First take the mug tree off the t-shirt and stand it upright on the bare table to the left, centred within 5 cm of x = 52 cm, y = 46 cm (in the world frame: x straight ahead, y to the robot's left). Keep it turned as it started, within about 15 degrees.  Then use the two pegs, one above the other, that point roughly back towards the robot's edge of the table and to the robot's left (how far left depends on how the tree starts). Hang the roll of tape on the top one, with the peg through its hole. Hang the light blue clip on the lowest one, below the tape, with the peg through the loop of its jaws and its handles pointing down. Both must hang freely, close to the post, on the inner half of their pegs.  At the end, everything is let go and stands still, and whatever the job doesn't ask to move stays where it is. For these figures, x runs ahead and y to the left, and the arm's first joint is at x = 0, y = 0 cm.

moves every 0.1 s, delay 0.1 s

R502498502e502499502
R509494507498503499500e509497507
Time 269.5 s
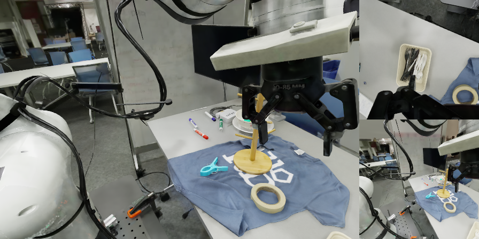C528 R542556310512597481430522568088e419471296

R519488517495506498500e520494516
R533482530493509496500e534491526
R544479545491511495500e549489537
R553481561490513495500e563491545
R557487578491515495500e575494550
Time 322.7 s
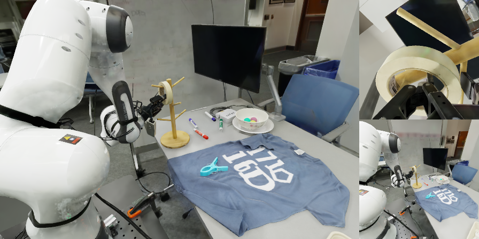C528 R477594475572476565481583552044e444505376

hold
hold
R493501496
R487500491
R480500487
R476499484
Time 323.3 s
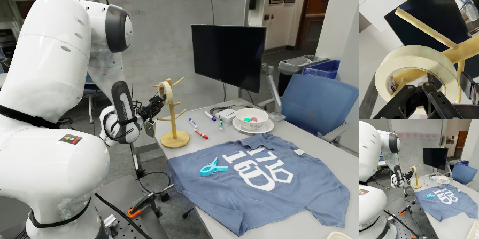C528 R476595475572477566480584551044e443504376

R473497481
R472495479502502499500
R475495472502504501500
R479496465501506502500
R495496458500509506500
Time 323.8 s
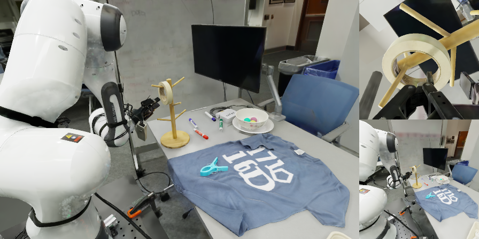C528 R466596469572479566479584550044e440503375

R508496454499511509500
R518495454498512510500
R528496457498513512500
R534499460497514513500
R537500463497514514500
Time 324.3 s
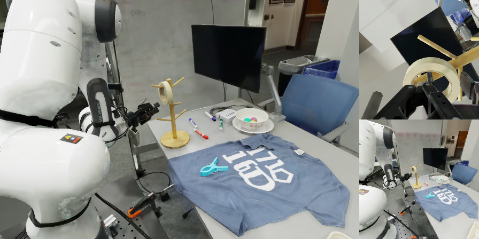C528 R470596454582490556476583550044e440496370

R539501467497514513500
R540501469497513513500
R541501471497513513500
R530500478498510510500
R531500481498510509506
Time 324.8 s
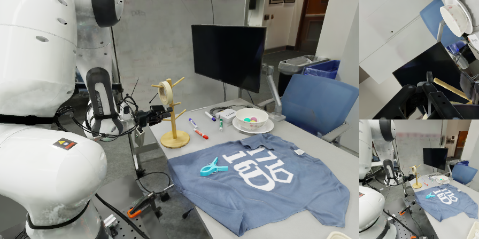C528 R485598443590506542471581551044e445489362

R533501482497511509506
R539502481497512510500
R533501485497510508500
R536499487496510508500
R539499488495511508500
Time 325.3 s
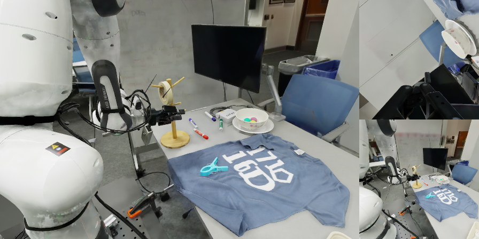C528 R498599436594517531468578554050e449485356

R544499489495512509500
R537498493496510507500
R539496497496510508500
R540496499496511510500
R545495501496513512500e521500491
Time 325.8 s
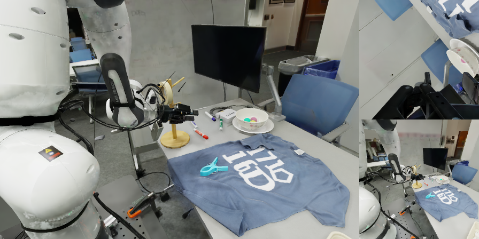C528 R512599431594528519466576555050e453482351

R536495503497510509500e518501494
R537492507497511511500
R536491509497512514500
R531491511497511513500
R528483519498512516500
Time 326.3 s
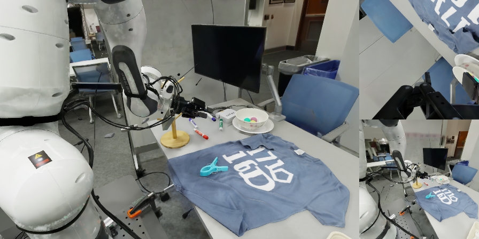C528 R526597431591541505464572559050e458481347

R524479523499513519500
R513472531500513523500
R503467536501512525500
R489464540502510526500
R478465542503509527500
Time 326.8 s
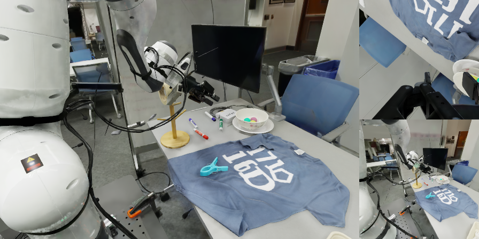C528 R532586439578562493457561567050e460481345

R467466542503509527500
R461467540503509527500
R461473534501508525500
R462481530500506523500
R465488527500505522500
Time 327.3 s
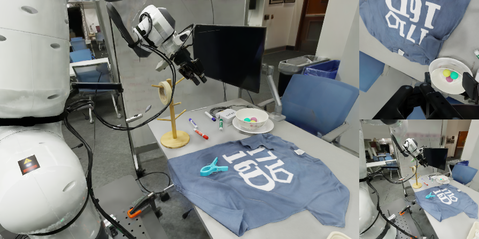C528 R518569454555583494449540576050e459480345

R476497519498504518500
R476498518498504518500
R472498519499504519500
R466495522499504521500
R473496517498503517500
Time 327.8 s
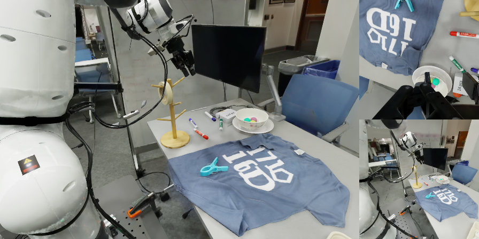C528 R507563462539592496447526581050e460482347

R470497517499503518500
R468499517499503519500
R467500517499503520500
R472500514498503518500
R476504512498502517500
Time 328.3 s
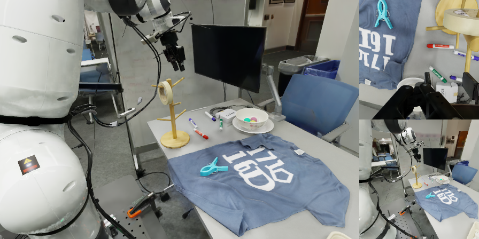C528 R495559469523597499447513584050e462484350

R479508510498502516500
R481510508498502515500
R483510506497501513500
R485509504497501512500
R487508503497501511500
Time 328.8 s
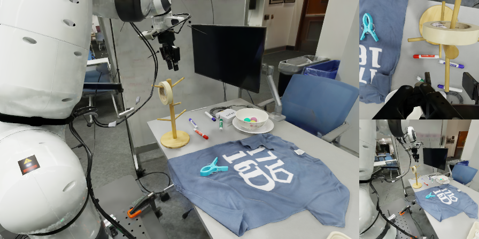C528 R488559473512599502447505585050e463487353

R488507502497502511500
R488507502497502511500
R489507502497502511500
R492507500497502509500
R495507499496501508500
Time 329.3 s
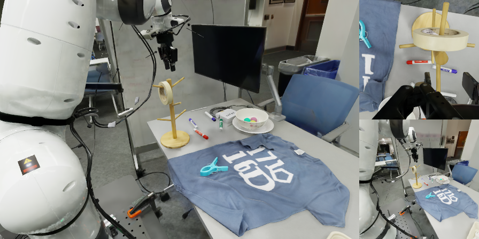C528 R485560475506600503447500585050e464488354

R496506498496501507500
R497506497496501507500
R497506497496501507500
R497506496496501507500
R498505497497501506500
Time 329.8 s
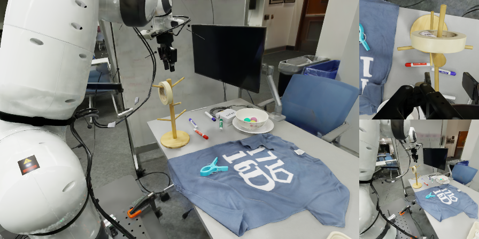C528 R484560475503600502448500585050e465488354

R499504498498501504500
R500502499
hold
R498499499
R499498499
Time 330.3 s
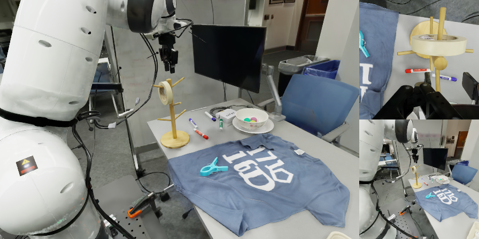C528 R484562475498600500449499586050e467491356

R499499499
R501499498
R501499498
R501499498
R501499498
R501499498
R501513496499499498500
R501526494499499497500
R501525494499499497500
R503529497500499497500
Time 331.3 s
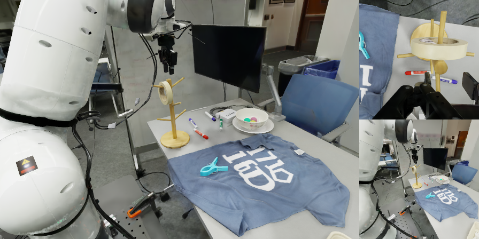C528 R483564474498600499448500586050e467491356

R505529499502500497500
R506524501502500497500
R506523501502500497500
R506522502502500497500
R505518503502500497500
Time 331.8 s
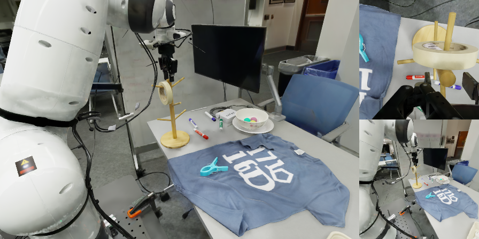C528 R482572472498600497447501585050e468491355

R505517504502501497500
R505516505502501497500
R504513505502501497500
R504511505503500497500
R504509505503500498460
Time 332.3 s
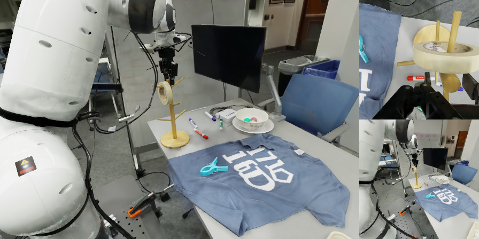C528 R483575472499600497447502585050e468491355

R504507505502501498460
R505506504502501498460
R504506505502501498463
R504506504502500498473
R503507502501500498475
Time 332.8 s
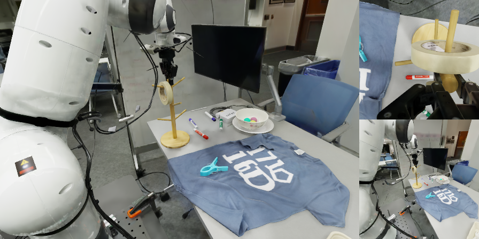C528 R483575472500600499448501585024e468491355

R502507501501500499475
R501507500500500499475
R501507499
R501507499
R501507498
R501507498
R501504498
R501501498
R501497498
R501492498
R501492498
R501492498
R501492498
R501492498
R501492498
R501492498
R500492498
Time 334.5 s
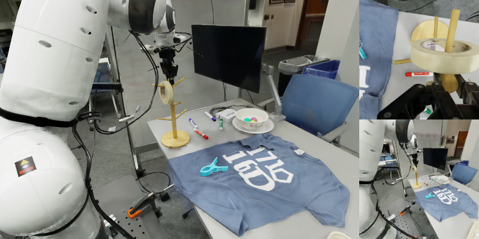C528 R484575473501600500448501586024e468491355

R499492499
R498493499
R498495500
R498498500
hold
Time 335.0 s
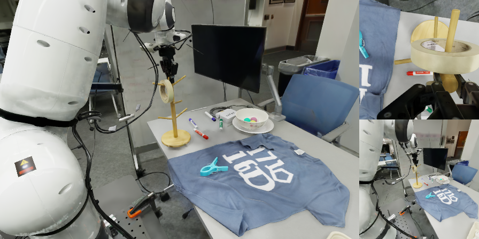C528 R484573473502600499448502586024e468490355

hold
R499502501
R499502501
R499502501
R499502501
hold
R499502501
R499501501
R499501501
R502501500500505501490
R504501499500511501490
R507501498500516501490
R509500497500519501490
R510499496500520500490
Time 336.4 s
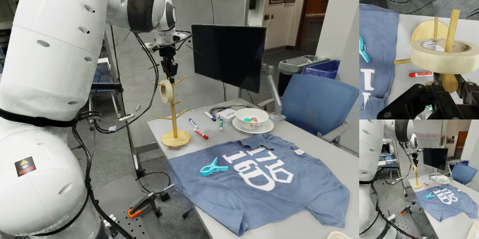C528 R485574472501600499455501589024e468490355

R510498496501521500490
R509498496501520500490
R508498496501519500490
R506500497501514499490
R505502498501509499490
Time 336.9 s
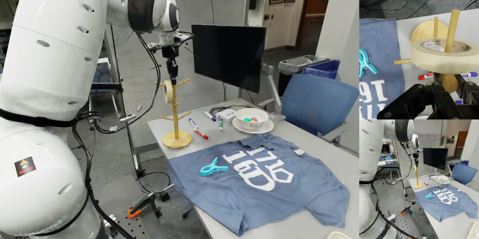C528 R487575471500600498475502597024e468491355

R503502499501506499490
R502503499501504499490
R501505500501504499490
R500505500501503499490
R500504500501503499490
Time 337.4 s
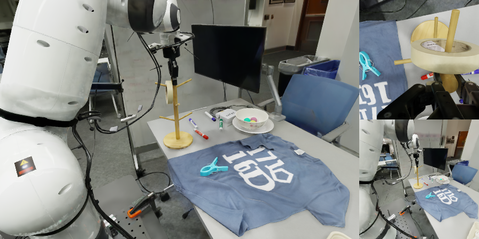C528 R488575471500600498479502598024e469491355

R500504500501503499490
R500504500501503499490
R500504500501503499490
R500504500501503499490
R500504500501502499490
R500504500
R501503500
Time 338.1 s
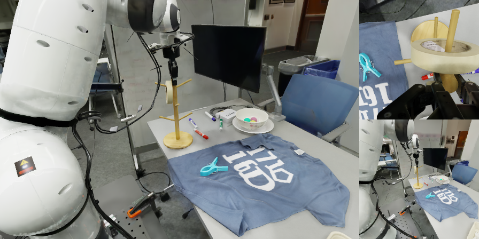C528 R488575471500600498481502598024e468490355

R501503500
R502503500
R502503500
R502503500
R501503500
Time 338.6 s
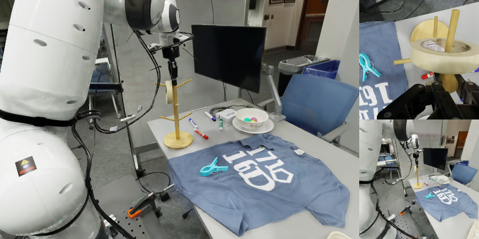C528 R488575471501600499482501598024e468490354

R501503500
R500503500
R500503500500500500530
R500503500500500500530
R500503500500500500530
R499500500500500500522
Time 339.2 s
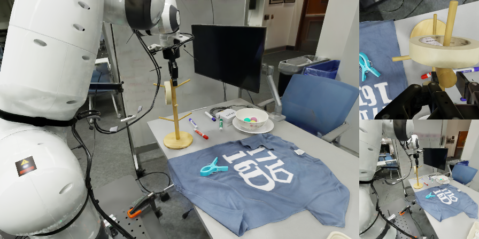C528 R489577471501600499482501598037e468490354

R498496501500500500512
R498494502
R498494502
R498494502
R499495501
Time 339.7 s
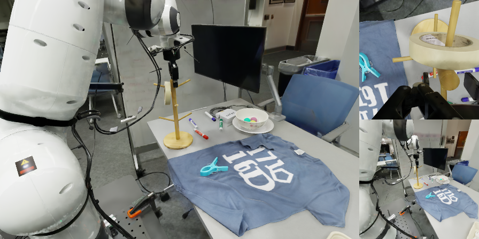C528 R489577471501600499482501598054e468490354

R500496500
R500498499
R500499498
R500500497
R501486497
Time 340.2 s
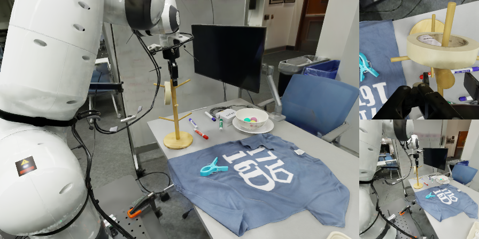C528 R488576471501600500482500598054e468490354

R501471497499500500500
R508463492498494504500
R515460485498488507500
R525474478498484510500
R533489473498482511500
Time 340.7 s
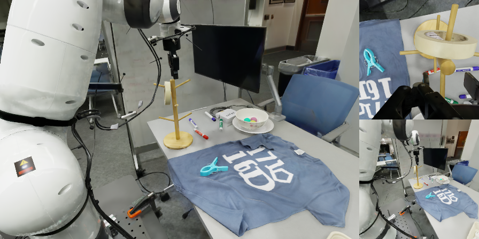C528 R490566469499600497477503597054e468489353

R534501473498483511500
R531513473498484510500
R526520475498485510500
R524526476498486510500
R520534477498486509500
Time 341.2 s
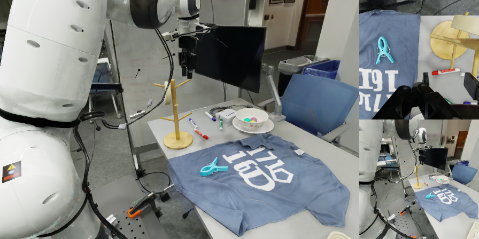C528 R504566457491599492459504591054e473489349

R518539477498487509500
R516541477498488508500
R515543478498488507495
R515544478498488506495
R515546479499489505500
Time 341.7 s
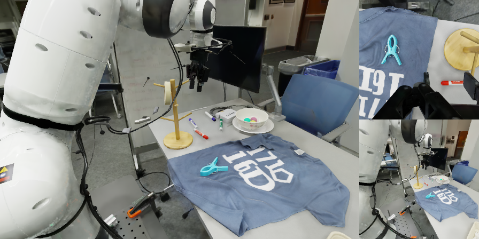C528 R512579448483597485447504585051e480493348

R516548481499489505500
R517549482500489504500
R518549483500489503500
R519550483500489503495
R519550484500489503495
